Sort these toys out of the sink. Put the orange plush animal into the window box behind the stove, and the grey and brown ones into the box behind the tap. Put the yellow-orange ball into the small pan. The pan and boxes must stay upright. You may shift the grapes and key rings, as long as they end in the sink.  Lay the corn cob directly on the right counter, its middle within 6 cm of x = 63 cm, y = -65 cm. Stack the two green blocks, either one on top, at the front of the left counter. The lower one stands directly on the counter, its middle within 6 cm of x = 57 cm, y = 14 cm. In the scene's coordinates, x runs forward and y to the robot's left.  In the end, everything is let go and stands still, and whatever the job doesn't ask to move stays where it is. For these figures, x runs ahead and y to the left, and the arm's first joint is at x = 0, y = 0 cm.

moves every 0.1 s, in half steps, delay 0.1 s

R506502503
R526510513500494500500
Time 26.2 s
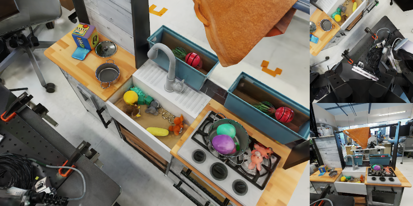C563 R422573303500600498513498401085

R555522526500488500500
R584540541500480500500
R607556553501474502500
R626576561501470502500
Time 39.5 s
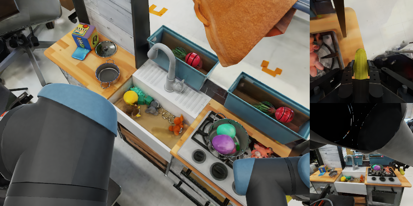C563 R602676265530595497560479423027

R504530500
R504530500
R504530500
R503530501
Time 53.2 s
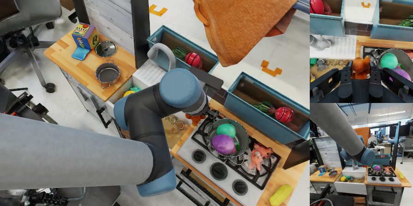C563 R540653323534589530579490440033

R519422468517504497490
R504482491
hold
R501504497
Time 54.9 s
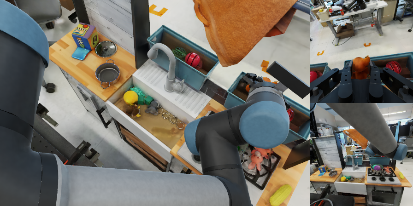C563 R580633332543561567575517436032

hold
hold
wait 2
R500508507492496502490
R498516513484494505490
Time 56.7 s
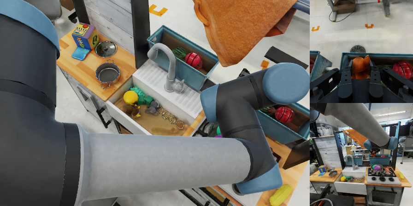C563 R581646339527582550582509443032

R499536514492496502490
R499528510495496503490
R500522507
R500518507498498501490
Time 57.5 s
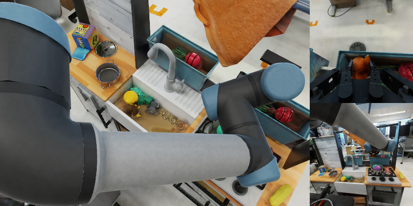C563 R582653341524585547583508444032

R499504503498500501533
R499502503498500501533
R499502503500500500533
R500500504500498500527
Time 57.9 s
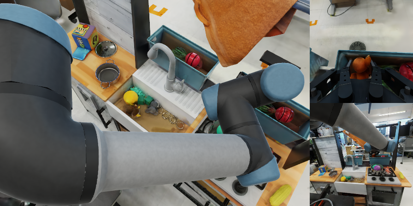C563 R582654341524585547583508444044

R499502503500498500515
hold
hold
hold
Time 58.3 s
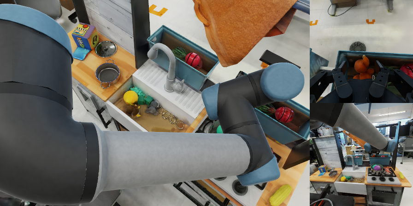C563 R582654342524585547583508445065

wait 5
R499488498
R497476495503502501500
R496466493
R498466492
R499462491503504501500
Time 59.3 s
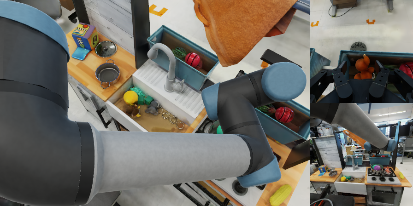C563 R581651341523585548583509444065

R500460488506506503500
R500456488509508504500
R501460490508508502500
R501458490509510504500
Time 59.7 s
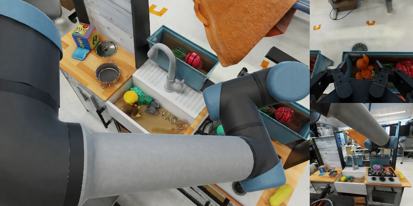C563 R580646340523584550580513442065

R503458489512512505500
R504454486513512506500
R503460489512512505500
R505460488516512507500
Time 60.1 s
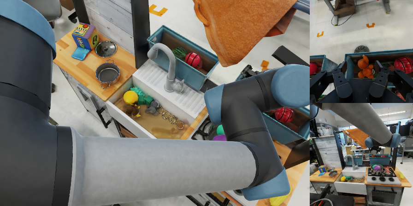C563 R580641338523581554576520438065

R503460489518516508500
R505456488519518509500
R505458488519518509500
R506458487522520510487
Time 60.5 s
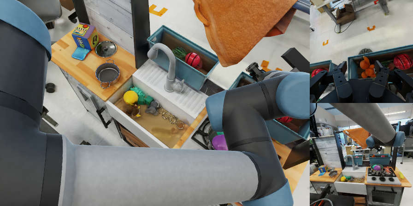C563 R581636336524576560568531434065

R508458486526522513487
R508458486527524514487
R508458486527524514500
R504470491517516509500
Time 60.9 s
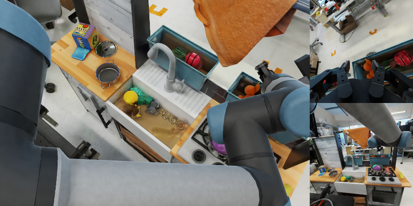C563 R582631334526568568556547431052

R502480496508508502500
R502488499
R503488498
R502488499
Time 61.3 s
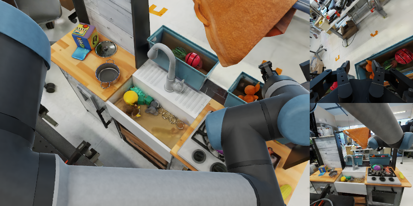C563 R582629334528565570551552431052

R502488499
R502492499
R502496499
R502496499
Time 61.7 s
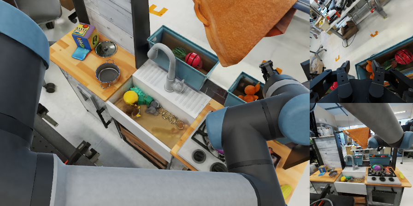C563 R582628334528565570551552431052

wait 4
R483514491496502509500
R438550474486510531500
R372592448473518557500
R318614431464520572500
R302602428463516571500
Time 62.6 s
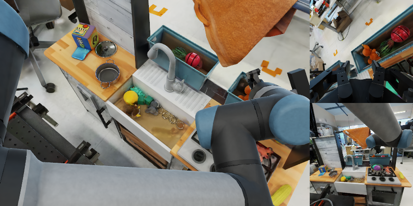C563 R568638327517577561533554423052

R346568447472510551500
R420532475486504524500
R476510495497502506500
R497504502
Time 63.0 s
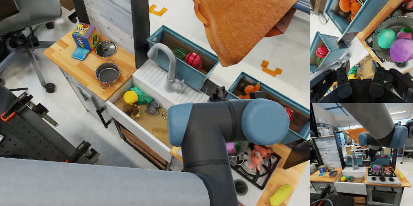C563 R545649319497587549514548414052

R495504503
R497504502
R497504502
R496504500
R497504499
hold
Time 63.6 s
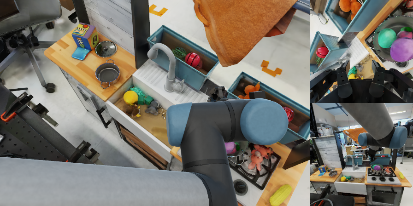C563 R544649319497587549513549414052

hold
R478524518494500506500
R419582559484502521500
R337654605469506539500
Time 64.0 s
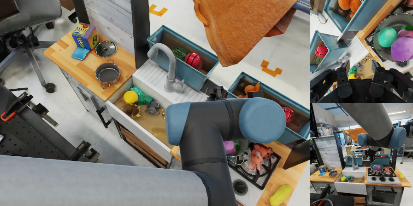C563 R542651321495588547512547413052

R266700623455510550500
R332638577466508534500
R327628557463506528500
R333614540465504523500
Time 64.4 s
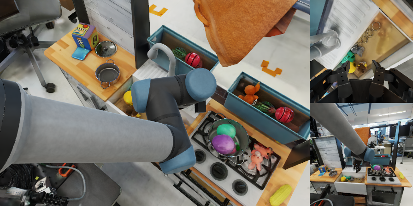C563 R510679338475593527499528404052

R326616539463504524500
R418554514481502511500
R478518501495502503500
R496504498
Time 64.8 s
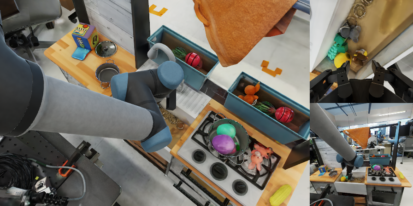C563 R487694344465593512495511401052

R497504499
hold
hold
R498510501490506503500
R499518503481512507500
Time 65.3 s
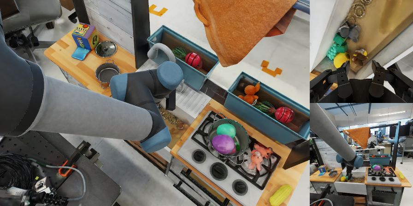C563 R487694344465593512494510401052

R500526504475518508500
R500526504474518506500
R497528502478514506500
R493530504480512505500
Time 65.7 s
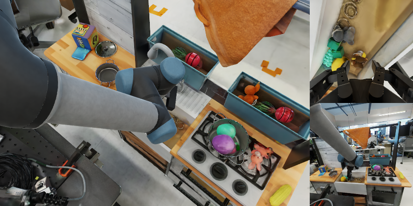C563 R487698344462593502484495401052

R490534503482510506500
R493524504488508503500
R491524501492506502500
R489526502494504501500
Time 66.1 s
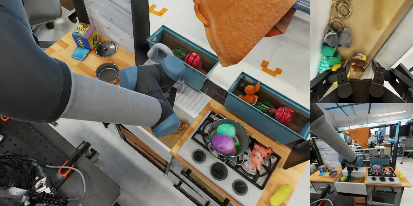C563 R486703345460591495479485403052

R485534502492504502500
R490524503
R491518501
R494514501
